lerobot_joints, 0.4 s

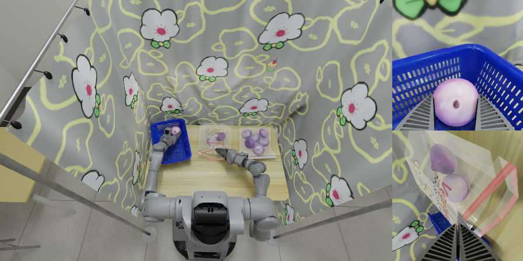R joints -88 -7 12 -117 139 -30 -62, 481 -81 117, 59 66 -46, -64 5 -77, 1. L joints 67 20 1 -103 -13 49 -14, 670 233 52, 79 -22 -57, -27 -96 1, 71. Camera -179 38 1428, 53 2 -85, 1 -100 -2
{"right_j1.pos": -88.1, "right_j2.pos": -6.6, "right_j3.pos": 12.1, "right_j4.pos": -117.4, "right_j5.pos": 139.5, "right_j6.pos": -29.6, "right_j7.pos": -62.4, "right_grip.pos": 1, "left_j1.pos": 66.9, "left_j2.pos": 19.7, "left_j3.pos": 1.2, "left_j4.pos": -102.7, "left_j5.pos": -12.5, "left_j6.pos": 49.1, "left_j7.pos": -13.8, "left_grip.pos": 59}

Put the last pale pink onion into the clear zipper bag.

{"right_j1.pos": -88.1, "right_j2.pos": -6.6, "right_j3.pos": 12.1, "right_j4.pos": -117.4, "right_j5.pos": 139.5, "right_j6.pos": -29.6, "right_j7.pos": -62.4, "right_grip.pos": 0, "left_j1.pos": 70.8, "left_j2.pos": 19.9, "left_j3.pos": -1.0, "left_j4.pos": -110.0, "left_j5.pos": -13.3, "left_j6.pos": 50.6, "left_j7.pos": -13.8, "left_grip.pos": 48}
